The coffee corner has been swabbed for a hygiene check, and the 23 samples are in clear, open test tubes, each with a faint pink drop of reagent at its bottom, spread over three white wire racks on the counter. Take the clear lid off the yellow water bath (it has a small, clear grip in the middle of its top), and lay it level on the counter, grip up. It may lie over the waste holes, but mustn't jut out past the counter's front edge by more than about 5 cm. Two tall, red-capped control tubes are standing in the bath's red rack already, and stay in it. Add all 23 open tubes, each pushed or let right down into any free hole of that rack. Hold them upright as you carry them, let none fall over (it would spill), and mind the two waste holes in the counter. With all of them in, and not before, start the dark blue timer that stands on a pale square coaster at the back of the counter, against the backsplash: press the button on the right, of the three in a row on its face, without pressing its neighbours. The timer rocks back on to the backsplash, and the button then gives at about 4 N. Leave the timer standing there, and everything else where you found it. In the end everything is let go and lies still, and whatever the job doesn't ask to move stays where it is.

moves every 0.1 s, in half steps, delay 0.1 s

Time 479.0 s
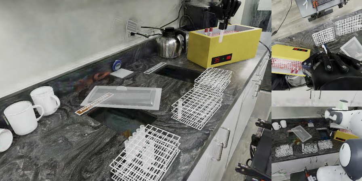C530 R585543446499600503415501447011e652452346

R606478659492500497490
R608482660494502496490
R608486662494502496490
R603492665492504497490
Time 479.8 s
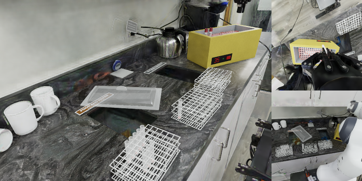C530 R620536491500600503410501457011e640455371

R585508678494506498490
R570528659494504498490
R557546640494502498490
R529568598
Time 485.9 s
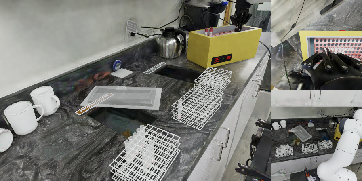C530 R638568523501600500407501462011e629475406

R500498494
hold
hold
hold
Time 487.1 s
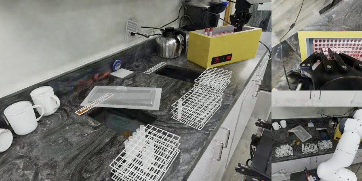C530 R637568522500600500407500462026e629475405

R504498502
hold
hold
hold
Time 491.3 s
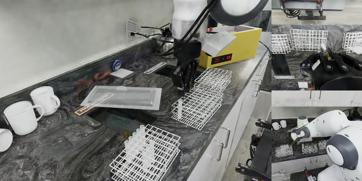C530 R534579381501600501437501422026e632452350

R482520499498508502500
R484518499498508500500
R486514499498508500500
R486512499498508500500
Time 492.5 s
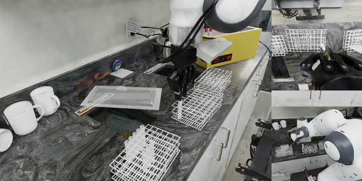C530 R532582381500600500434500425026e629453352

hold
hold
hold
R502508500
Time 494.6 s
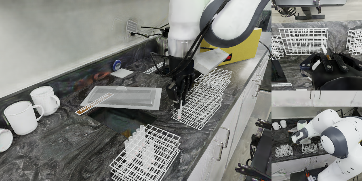C530 R532590381501600500434500425026e623454356

R502496502
R502496502
R502496502
R502496502
R502496502
R502496502
R502496502
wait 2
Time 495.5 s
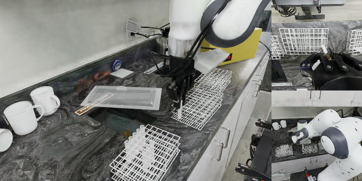C530 R532590381500600500434500425026e623454355

hold
hold
hold
R500500498500500500473
R500500498500500500473
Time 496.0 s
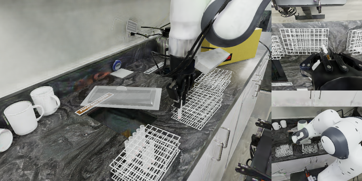C530 R532590381500600500434500425025e624454355

R500500498500500500477
R500500498500500500486
R500500498500500500488
R500500498500500500488
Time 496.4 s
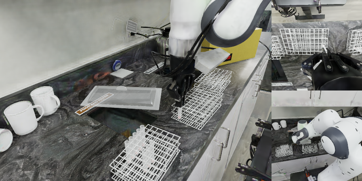C530 R532590381500600500434500425011e624454355

R500500498500500500488
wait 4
R502482498
R506464496
R506444496
R508432495
R506426496
R502424494
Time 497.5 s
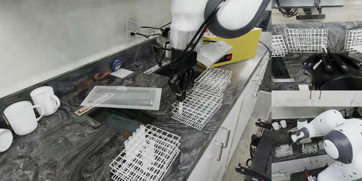C530 R533583382500600502434501425011e629453353

R497422492
R495422492
R496402496
R498380502494498498490
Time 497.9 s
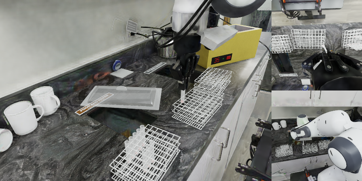C530 R534572382500600503434502425011e636452349

R518384549494506500490
R539394593494512500490
R560424636492518501490
R572446657492520501490
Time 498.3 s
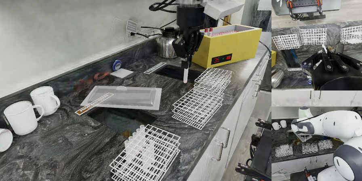C530 R538557389500600503430503429011e643452345

R576462663492520501490
R578466663494518498490
R580466661496516498490
R580464661496516498490
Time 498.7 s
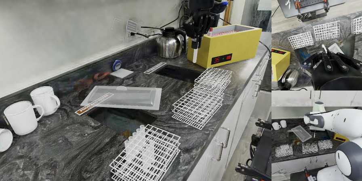C530 R551551414499600502420501439011e647452346

R582466660496510498490
R582468662494506498490
R586472662494504496490
R588474664494502496490
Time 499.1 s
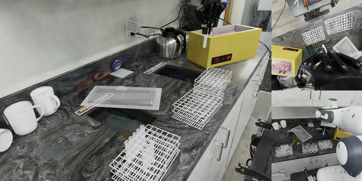C530 R566545436499600502415500447011e647452348

R591476666494502496490
R593476668494502496490
R595480669496504496490
R593484672496504496490
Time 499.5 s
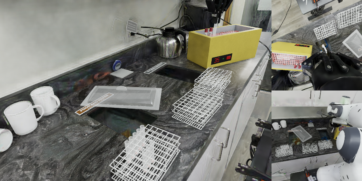C530 R582540459499600502413500451011e644452355

R589492676494506496490
R586498680494508496490
R577502679494510498490
R571506677494510498490
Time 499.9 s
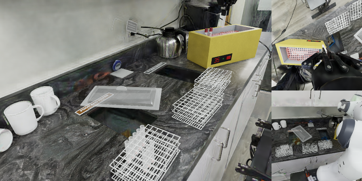C530 R599537481500600503409501458011e639453366

R556528654494506498490
R542550633494504498490
R519570595494500498490
R503580564494496500490
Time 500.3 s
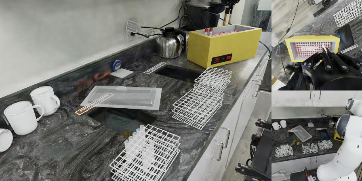C530 R610540500500600502406501465011e633458380

R491572543496494500490
R489560535500494502490
R488546529502494502490
R490538525502494504490
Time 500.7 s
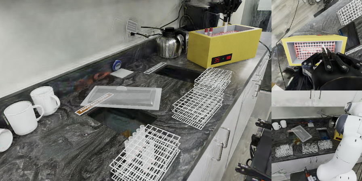C530 R611549504502600499406501465011e629461387

R492534521502494504490
R491532517500494504490
R493528517500494504490
R493526517500494504490
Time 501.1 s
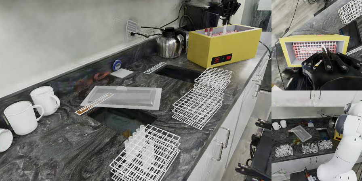C530 R611552505502600499406501465011e629462388

R493522517502494504490
R493520517502494504490
R493518517502494504490
R493516517502494504490
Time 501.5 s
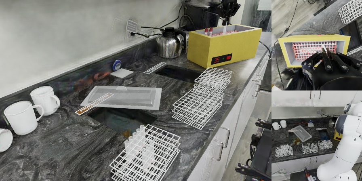C530 R611553505502600499406501465011e629462388

R493516515500494502490
R495514512
R497510512
R497504510
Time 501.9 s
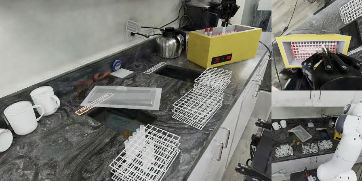C530 R610555505500600499407500463011e628463389

R497498508
R496494506
R496494504
R498496500
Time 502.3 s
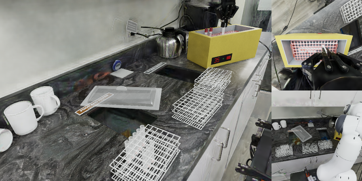C530 R610556507500600500407500463011e628464390

hold
R502500496
R502500496
R502500494
R500500496
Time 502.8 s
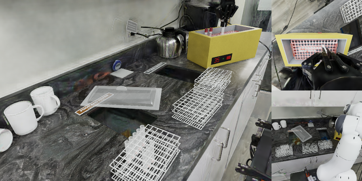C530 R610555507501600500407501463011e627464390

hold
hold
hold
hold
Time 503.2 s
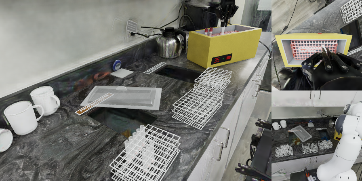C530 R610555507501600499407500463011e627464390

hold
R500502500
R500506500
R500508500
R500512500
R500512500
R500514500
R500516500
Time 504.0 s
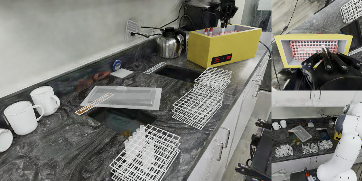C530 R610557507501600499407500463011e627464391

R500518500
R500522502
R500518500
R500522500
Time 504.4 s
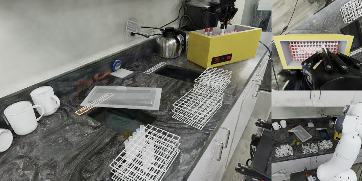C530 R610558507501600498407500463011e627465391

R500522500
R500520500
R500522500
R500524498506498504490
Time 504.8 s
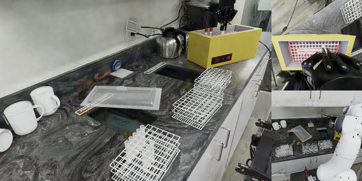C530 R610560507502600497407501463011e626465392

R500520498506498504490
R500522496
R500522496
R498520496
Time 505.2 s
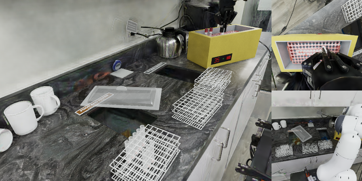C530 R610562507501600498407500464011e626465392

R498522496
R498524498
R498520498
R498522498
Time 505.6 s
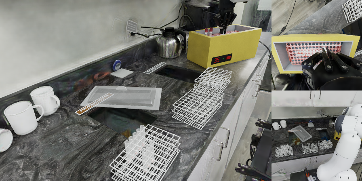C530 R610565507501600498407500464011e626466393

R498522498
R498520496
R498516496
R498512496
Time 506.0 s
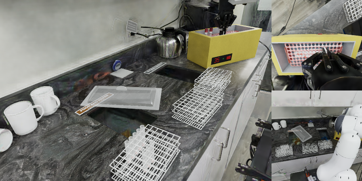C530 R610567507501600498407500464011e625466393

R498508498
R498508498
R498506496
R498502494
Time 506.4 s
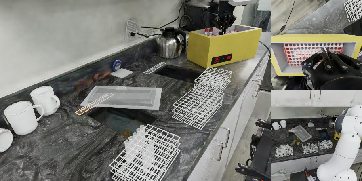C530 R610568507501600499407501463011e625466393

R500496494
R500492494
R500490494
R502492496
